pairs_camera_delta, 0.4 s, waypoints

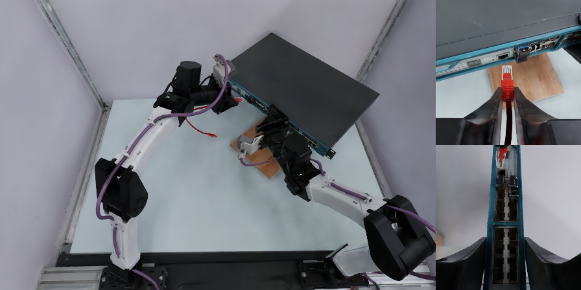R 162 -99 827, -39 -77 50, 0 -55 -84, 42. L 51 -143 849, 85 -19 49, 46 72 -51, 12. Camera 925, -3 -56 -83

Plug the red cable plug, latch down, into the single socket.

R: position x=-2 y=-3 z=+1 rotation rx=+0.5 ry=+0.0 rz=-0.6 grip=-8 | L: position x=+6 y=-4 z=-1 rotation rx=-0.7 ry=-0.3 rz=+0.3 grip=-12
